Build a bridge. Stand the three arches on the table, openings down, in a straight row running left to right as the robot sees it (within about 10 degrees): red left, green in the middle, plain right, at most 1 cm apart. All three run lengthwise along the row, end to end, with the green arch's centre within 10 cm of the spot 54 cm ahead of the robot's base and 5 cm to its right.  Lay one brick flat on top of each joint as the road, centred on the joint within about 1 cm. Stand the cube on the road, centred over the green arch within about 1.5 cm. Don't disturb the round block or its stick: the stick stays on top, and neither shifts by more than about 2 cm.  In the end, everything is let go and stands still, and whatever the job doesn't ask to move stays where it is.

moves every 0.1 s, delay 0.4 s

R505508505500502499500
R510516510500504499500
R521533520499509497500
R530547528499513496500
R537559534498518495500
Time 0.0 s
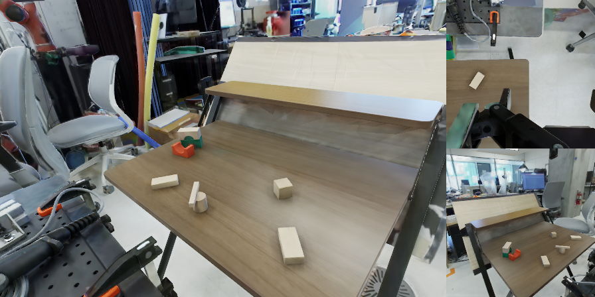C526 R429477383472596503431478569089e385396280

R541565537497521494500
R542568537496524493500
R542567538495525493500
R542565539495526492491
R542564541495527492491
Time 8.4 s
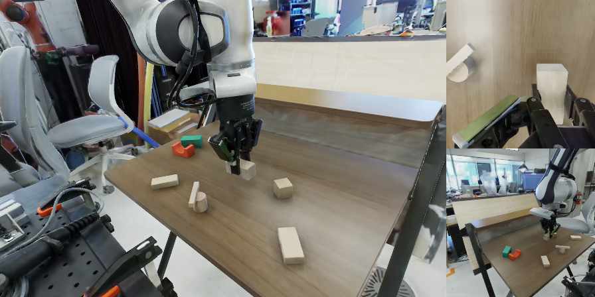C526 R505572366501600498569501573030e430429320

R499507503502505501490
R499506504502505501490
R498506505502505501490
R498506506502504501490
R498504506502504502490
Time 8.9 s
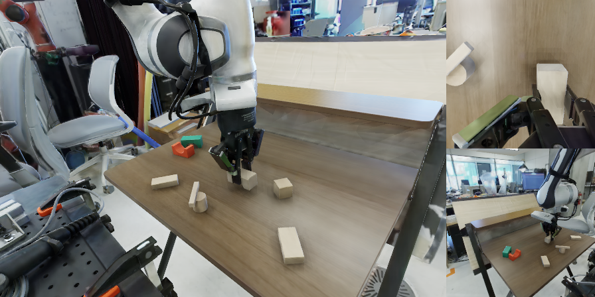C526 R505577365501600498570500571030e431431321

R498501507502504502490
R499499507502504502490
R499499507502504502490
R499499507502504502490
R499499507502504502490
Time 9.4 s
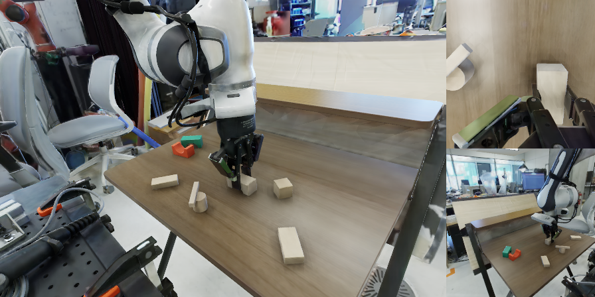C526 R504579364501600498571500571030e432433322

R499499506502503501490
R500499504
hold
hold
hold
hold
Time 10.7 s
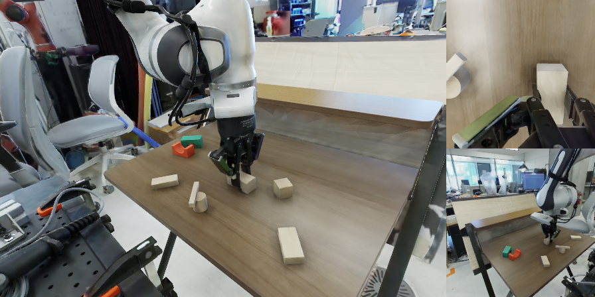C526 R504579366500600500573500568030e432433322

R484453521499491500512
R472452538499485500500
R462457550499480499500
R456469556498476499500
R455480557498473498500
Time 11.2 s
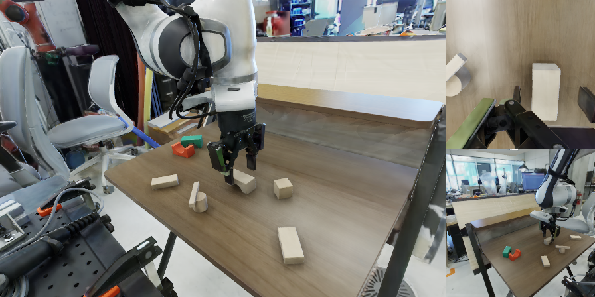C526 R504575368499600501573500569068e431431321

R458489557498472498500
R461495557498471498500
R465501556497472498500
R468506557497473497500
R472513553498476497500
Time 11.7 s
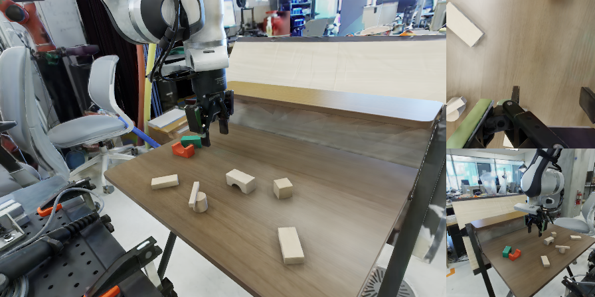C526 R489563390498600502555499583070e423426324

R476518550498478497500
R482522541498481497500
R487524534498484497500
R494525523498487497500
R499526515498489497500
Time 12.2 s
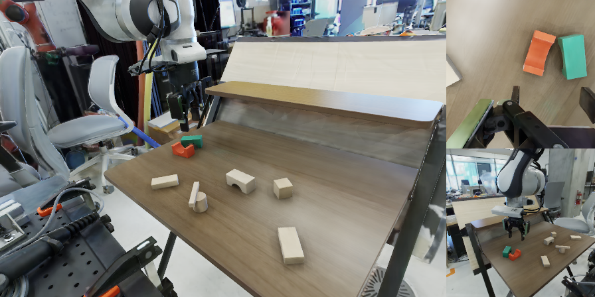C526 R472562413497600502529499596070e418430331

R504518507498492497500
R506511504498494497500
R506504502499494497500
R505501501499495497500
R504500500499495497500
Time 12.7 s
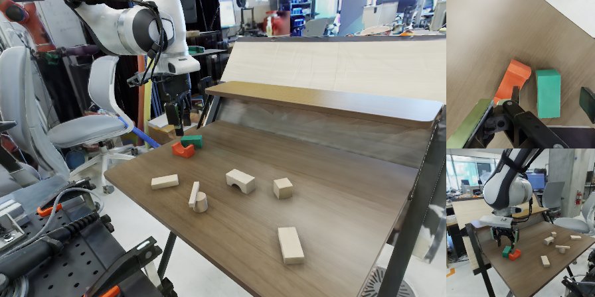C526 R466570423497600501516499599070e418438337

R504500499498495497500
R503501499499496497500
R502501499499497498500
hold
hold
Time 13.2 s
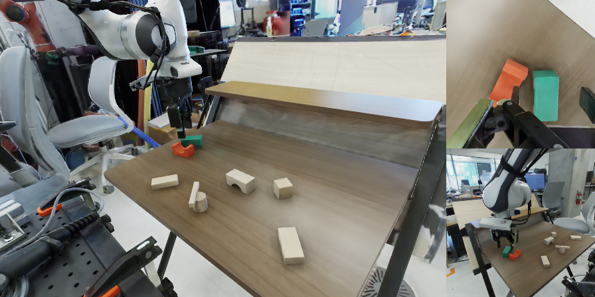C526 R467572424498600501514499599070e418440338

hold
hold
hold
hold
hold
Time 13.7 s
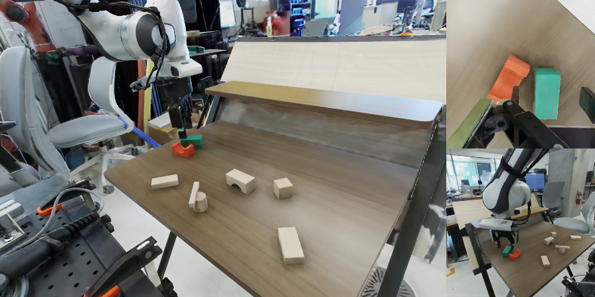C526 R467572424500600500511500599070e418441338

R501505502
R502510504
R503511504500499500500
R502513503
R502512502
R501511501
R501508501
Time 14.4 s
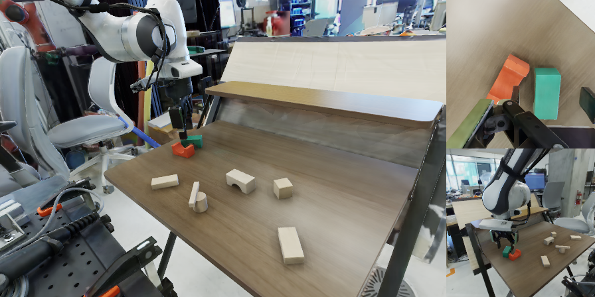C526 R467573424500600499511501599070e418441339

R501507501
R500507500
R500507500
R500505500
R500503501
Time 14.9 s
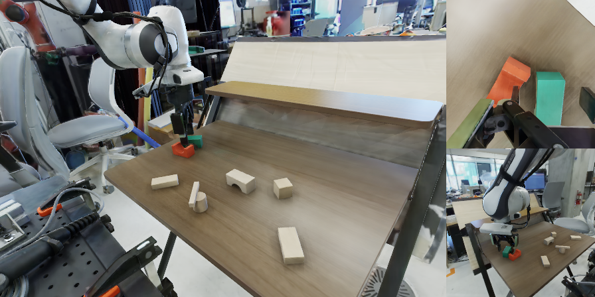C526 R467577424500600499510502599070e419444340

hold
hold
R501500501501500500460
R500500500501500500460
R500500500501500500460
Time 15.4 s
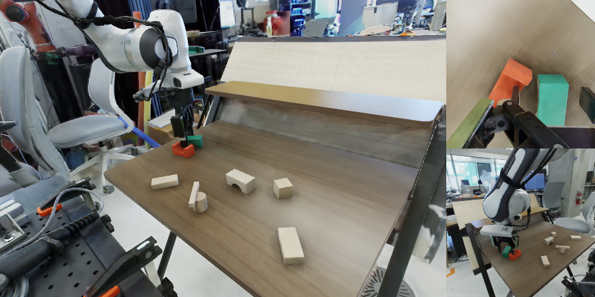C526 R467579424500600499510502599070e419445341

R500501499501500500460
R499501499500500500460
R499501498500500500464
R499500498500500500471
R499500498500500500471
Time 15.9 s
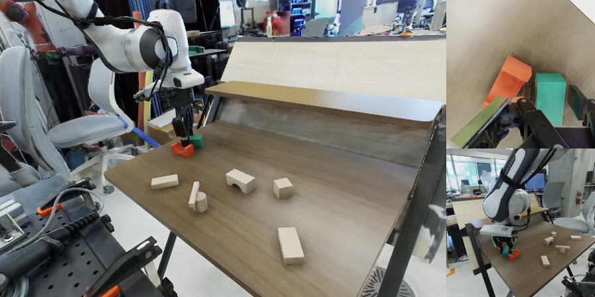C526 R468579424500600500510500600042e419445341

R499500498500500501471
R499500498
R499500498
R499500498
R499500498
R499500498
R499500498
R499500498
R499500498
R499500498
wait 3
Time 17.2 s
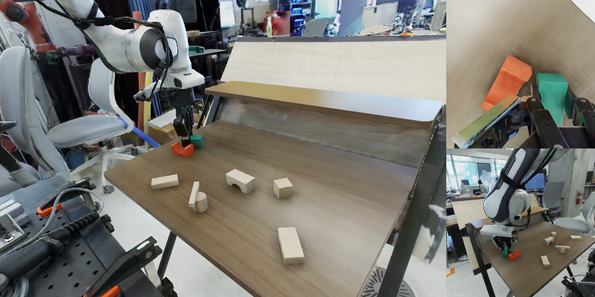C526 R468579424500600500509500600030e419445341

hold
R498490501
R498480501
R503465492500504500490
R509452484500508500490
R515455472500514500490
R519463462500519500490
R517474461499519500490
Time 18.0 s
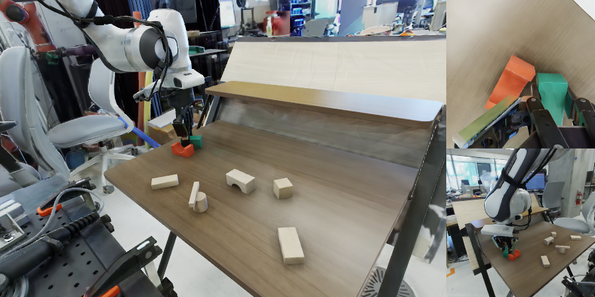C526 R468578423500600500510500600030e419444339

R517483460499521500490
R517488462500523500490
R514490472501520499490
R517491471502521499490
R519492470502522498490
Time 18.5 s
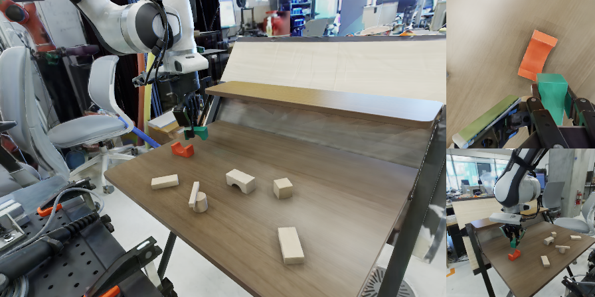C526 R474568412499600499524501597030e419434333

R516492476502519498490
R518493474501520498490
R519495473501521499490
R517495478502519499490
R518499478502517498490
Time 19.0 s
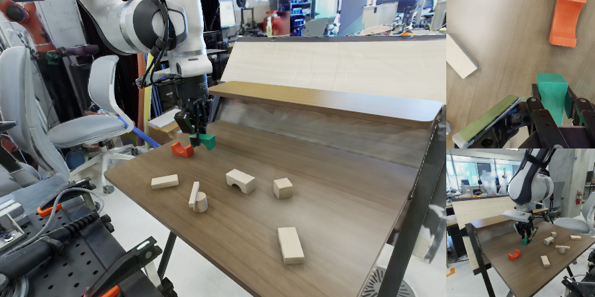C526 R480568398499600499546502589030e420429329

R517501481502516498490
R516503483502515498490
R512499492502511498490
R510502498501508498490
R508504503501507498490
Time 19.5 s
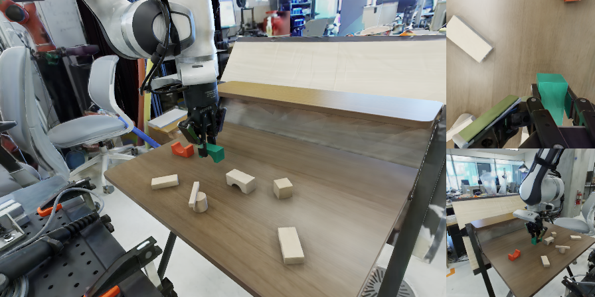C526 R486570385498600499563502578030e422427326

R508507506501506498490
R509509507502506498490
R510508507502505498490
R511508507501504498490
R510507508501504498490
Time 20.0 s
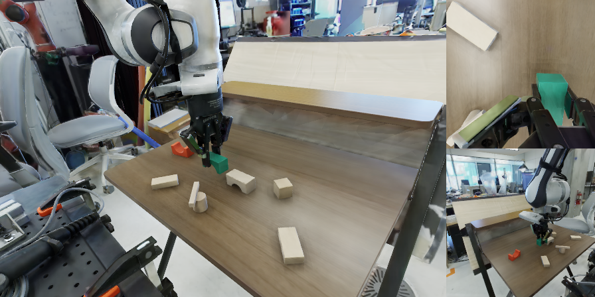C526 R488573379498600499570502572030e423428325

R510507509502503498490
R510507510502503498490
R510504511502503498490
R510502512502503499490
R509499513502503499490
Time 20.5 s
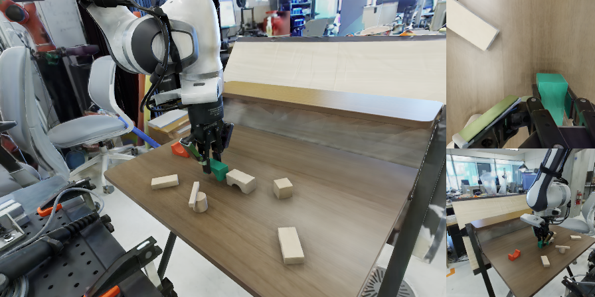C526 R488576378498600498571502570030e424429326

R510498513502502499490
R510498513502502498490
R510498513502502498490
R508499512
R506500509
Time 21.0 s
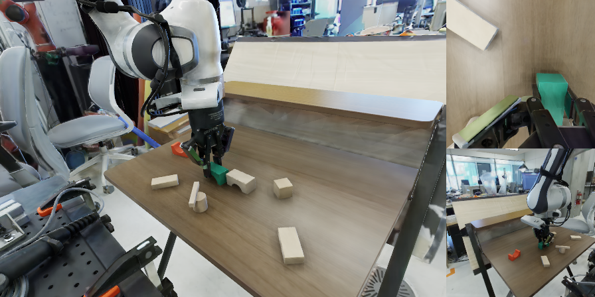C526 R488578377498600498572502569030e424430327

R503502505
R501502502
hold
hold
hold
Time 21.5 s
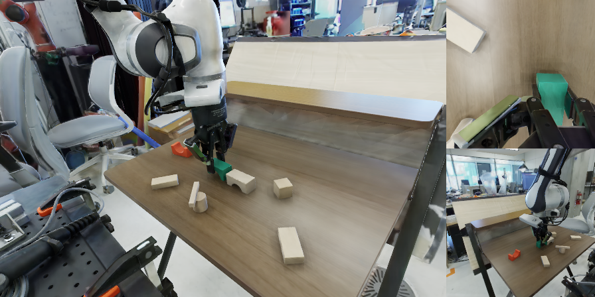C526 R490577380500600500573500569030e425431327

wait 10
R500498499
R500498499
R502500498
R503502497
R503502497
R503502497
R502501498500500501540
R502501498500500501540
R501492498500500501539
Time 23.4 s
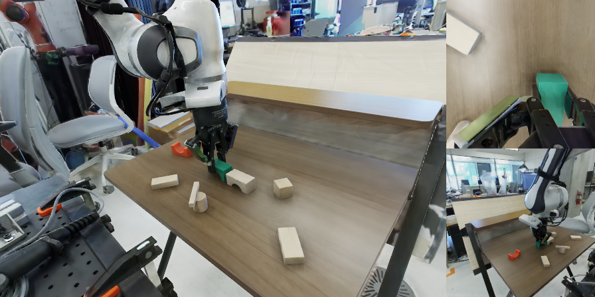C526 R491578380500600500573500568030e425432328

R501483499500500501530
R494470508507497507521
R487459516513494514512
R478460526519491521500
R476464531522489524500
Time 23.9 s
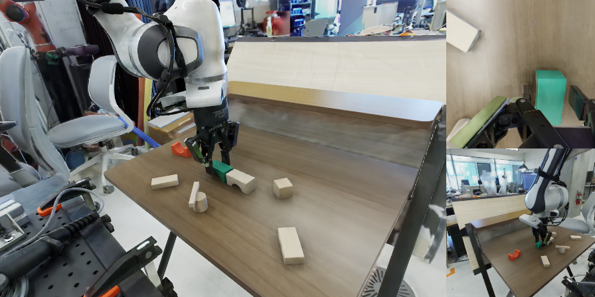C526 R491578380501600500573499568053e425431327

R476476535523488525500
R476486538523488525500
R477497539521489524500
R480505539520490523500
R484513537517491520500
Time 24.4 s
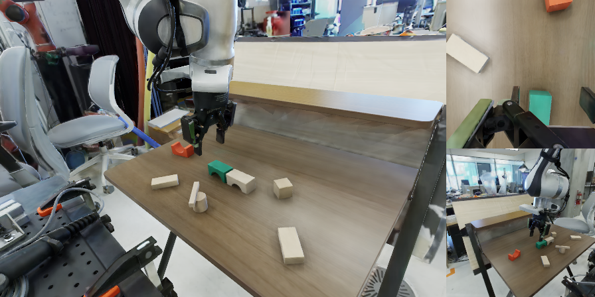C526 R486567388481597517570500572070e429427319

R487517535515492518500
R491520529513494514500
R493520525511495512500
R497514517508496508500
R501507512505497505500
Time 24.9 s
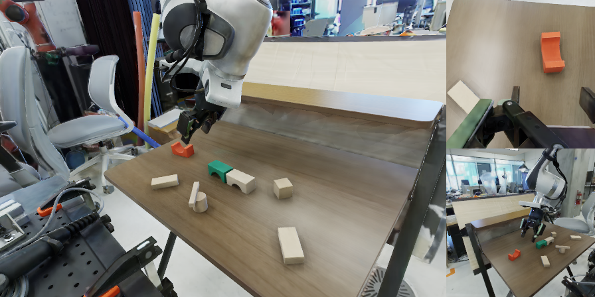C526 R476564399453581534561502579070e439434314

R503501508504498503500
R503498506503499502500
R502497504503499502500
R501498503502499502500
R501500502502499502500
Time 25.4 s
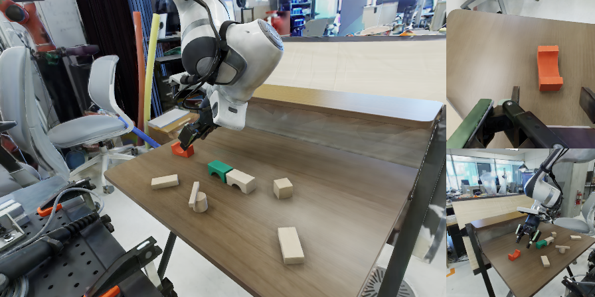C526 R473571405443573539557501582070e445444316

hold
R500502501
hold
hold
hold
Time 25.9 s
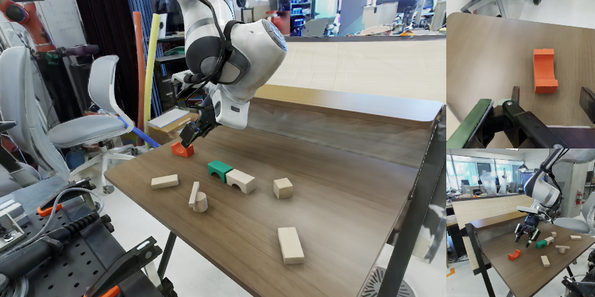C526 R473570406442571540557500582070e446445316

hold
hold
hold
R497505503
R493510508
